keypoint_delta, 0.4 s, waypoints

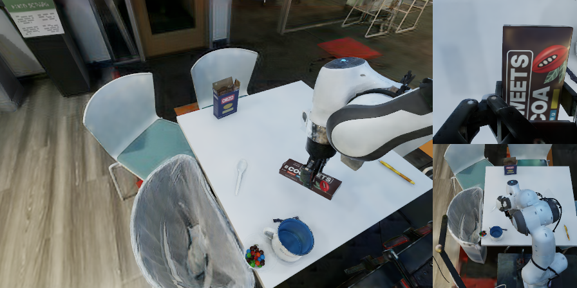R 298 536 332, 14 98 -16, -71 -1 -71, 64. Camera 672, 1 76 65, 100 -2 0

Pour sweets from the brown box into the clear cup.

R509541619451503496509505552
